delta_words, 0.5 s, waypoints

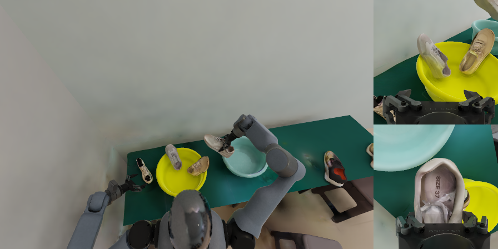R 216 987 566, -47 88 -5, -30 -20 -93, 80. L -327 1047 364, 56 58 60, 77 -9 -63, 103. Camera 1304, -2 78 62, 100 3 0

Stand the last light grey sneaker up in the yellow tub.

R left 220 up 30 near 107 tipaway 4 ccw 45 tipright 5 close 40 L right 0 tipaway 0 close 1
